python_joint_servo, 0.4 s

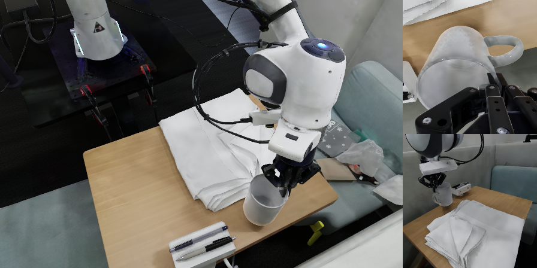R joints 42 59 -33 -80 25 144 28, 745 189 137, 22 -12 -97, 39 92 -2, 6. Camera 882 -125 717, -52 32 -79, 52 85 0
arm.servo_j([0.724, 1.025, -0.583, -1.398, 0.434, 2.506, 0.496])
arm.gripper.move(0.006)

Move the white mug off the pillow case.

arm.servo_j([0.686, 1.056, -0.542, -1.348, 0.448, 2.520, 0.454])
arm.gripper.move(0.000)
